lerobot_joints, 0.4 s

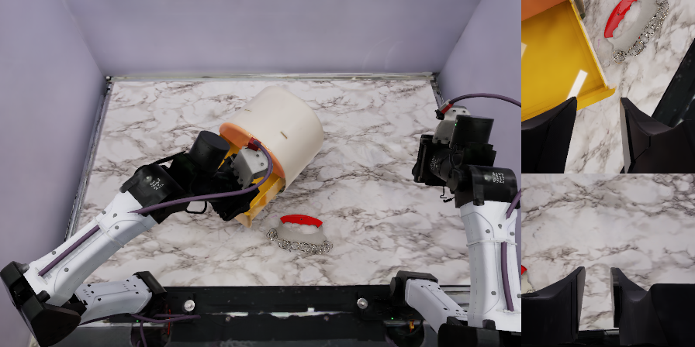R joints -7 56 68 -57 -2 -2, 250 -329 249, 69 -5 -72, -7 -100 0, 26. L joints -46 65 69 -49 13 13, 185 74 241, 32 -64 -70, -90 -44 -1, 44. Camera -164 38 965, 49 0 -87, -1 -100 0
{"right_j1.pos": -7.0, "right_j2.pos": 56.5, "right_j3.pos": 67.8, "right_j4.pos": -56.7, "right_j5.pos": -1.7, "right_j6.pos": -1.9, "right_grip.pos": 29, "left_j1.pos": -46.4, "left_j2.pos": 65.0, "left_j3.pos": 69.0, "left_j4.pos": -49.4, "left_j5.pos": 12.8, "left_j6.pos": 13.0, "left_grip.pos": 49}

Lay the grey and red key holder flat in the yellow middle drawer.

{"right_j1.pos": -7.0, "right_j2.pos": 56.5, "right_j3.pos": 67.8, "right_j4.pos": -56.7, "right_j5.pos": -1.7, "right_j6.pos": -1.9, "right_grip.pos": 29, "left_j1.pos": -56.2, "left_j2.pos": 79.0, "left_j3.pos": 77.9, "left_j4.pos": -55.2, "left_j5.pos": 5.9, "left_j6.pos": 13.6, "left_grip.pos": 49}
